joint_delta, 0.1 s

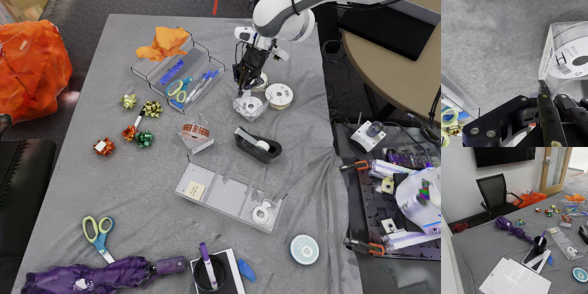R joints -72 46 32 -103 15 134 -102, 525 -341 74, 30 47 -83, -70 70 15, 3. Camera 555 261 852, 3 -45 -89, -100 -6 0

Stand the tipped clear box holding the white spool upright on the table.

R485533520542514477475497
